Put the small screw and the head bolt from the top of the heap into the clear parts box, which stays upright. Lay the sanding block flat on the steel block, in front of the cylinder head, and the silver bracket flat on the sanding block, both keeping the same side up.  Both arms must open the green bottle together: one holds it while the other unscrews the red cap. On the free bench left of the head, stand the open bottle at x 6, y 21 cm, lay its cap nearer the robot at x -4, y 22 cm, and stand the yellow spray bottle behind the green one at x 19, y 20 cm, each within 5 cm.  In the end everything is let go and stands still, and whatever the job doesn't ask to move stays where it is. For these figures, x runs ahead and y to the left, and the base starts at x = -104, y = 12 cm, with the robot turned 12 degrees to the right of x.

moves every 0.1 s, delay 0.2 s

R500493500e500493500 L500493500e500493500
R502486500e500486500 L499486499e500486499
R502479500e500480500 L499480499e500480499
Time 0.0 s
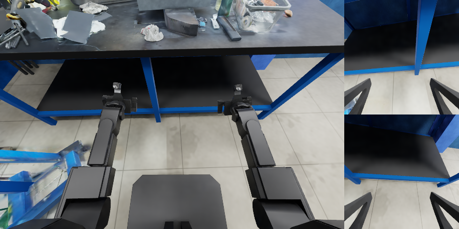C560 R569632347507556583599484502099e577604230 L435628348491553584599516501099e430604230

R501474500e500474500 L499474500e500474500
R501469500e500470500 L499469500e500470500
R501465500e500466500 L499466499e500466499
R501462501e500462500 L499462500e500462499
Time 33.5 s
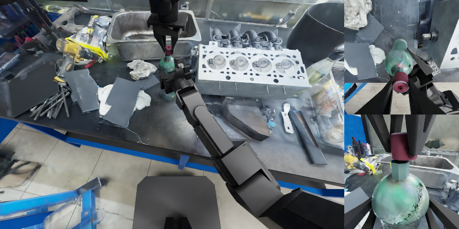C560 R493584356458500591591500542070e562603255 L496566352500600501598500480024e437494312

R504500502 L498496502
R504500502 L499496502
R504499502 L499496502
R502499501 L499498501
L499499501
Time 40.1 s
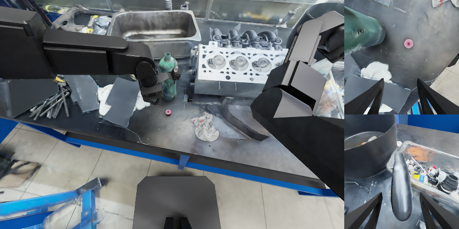C560 R649573358581557514516501401063e577575292 L481599328506600505525503403055e410520304

R502501501 L450467497505475493500
R499496502 L449480496505474494494
R498496502 L449486496506473496494
R498496502500500500460 L449494496506473497491e470504455
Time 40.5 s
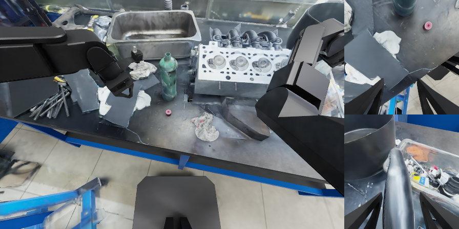C560 R653578358581557512516499401063e580574291 L455586327512598514565503424054e385514284

R498496502500500500460 L450498496506474496495e474506457
R499496502500499500460 L447504495505473497492
R499497501500499500465 L445501497505472497495
R499498500500500500465 L448500497505473496492
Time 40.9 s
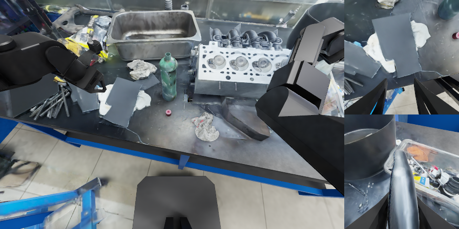C560 R653578359581557513516499401036e580574292 L432584328507595529591506459043e373515266

R499498500500500500465 L446502497505472497495
R500489500 L445506500505471498492
R500480500 L444509502505471498495
R502473501 L446519504504476498500e496508487
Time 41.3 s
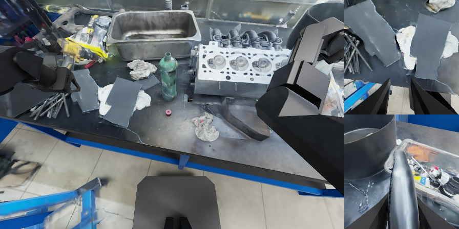C560 R653578359580558512516498401036e580574292 L410585328498592539600503499033e368515253

R503467501503501497490 L445527505502481500500e498511492
R505468501504501496490 L448541505499484499500
R506474501504501496490 L450545509499486500500
R506481500502501497490 L460539509498489501500
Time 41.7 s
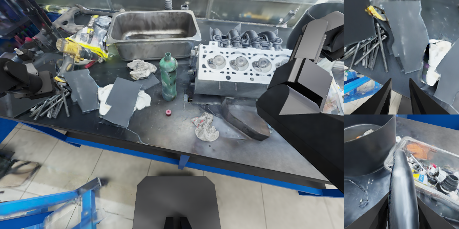C560 R651575358578561511517497401036e580573293 L389593330487590542595500530029e367518249

R506484499502500497490 L476532509499492500500
R506484500502500496490 L491517506500496499500
R506484499502501496490 L498508502
R505487499 L504501503
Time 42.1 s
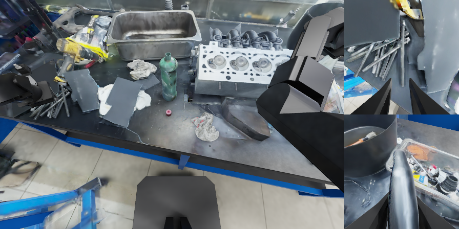C560 R651573359579561512517498401036e580572293 L374607332480590539590501543029e368522252

R503490500 L505501503
R501494500 L505501503
R500497500 L505501503
L505500503
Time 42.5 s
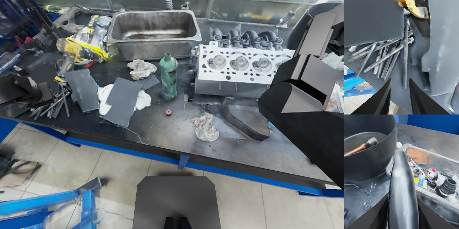C560 R653570359580559512516499401036e581572293 L373608332480590539590502543029e368523252

L504500502
L502499501
hold
hold
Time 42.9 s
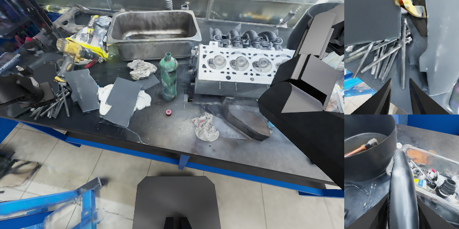C560 R653569359580558512516499401036e581572293 L374608332481590539590501543029e368523253

R498485499500494500490
R496470499500487500490
R497447493503482498490
R497435491504479499490
R499435488506479496490
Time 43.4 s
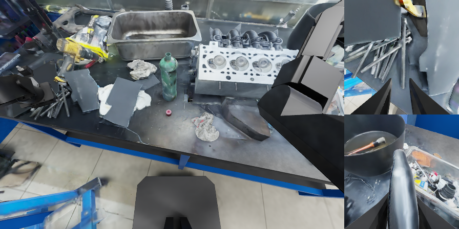C560 R650563360576561523532497405035e583573292 L374608332481590539590501543029e368523253

R499443490508478495490
R499456489508476494490e515503489
R499466488508475493490e514505486
R498473486510476495490
